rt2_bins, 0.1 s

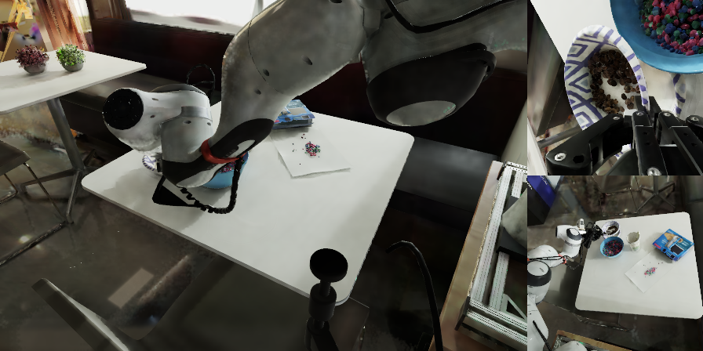R 796 185 83, 51 -54 -67, -48 47 -74, 8. Camera 147 624 525, 49 -65 -57, -80 -60 0

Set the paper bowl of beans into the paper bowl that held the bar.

0 128 128 129 128 128 128 232
